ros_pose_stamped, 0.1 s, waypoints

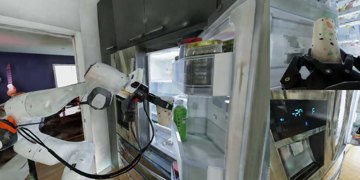R 317 -282 517, 81 -34 -47, 39 92 0, 80. Camera -75 -583 661, 59 79 -15, 80 -60 -4
pose: {position: {x: 0.3173, y: -0.2816, z: 0.5172}, orientation: {x: 0.170, y: 0.840, z: -0.100, w: 0.505}}
gripper: {position: 0.0803}

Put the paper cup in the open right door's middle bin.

pose: {position: {x: 0.3314, y: -0.3449, z: 0.5280}, orientation: {x: 0.224, y: 0.827, z: -0.133, w: 0.498}}
gripper: {position: 0.0810}
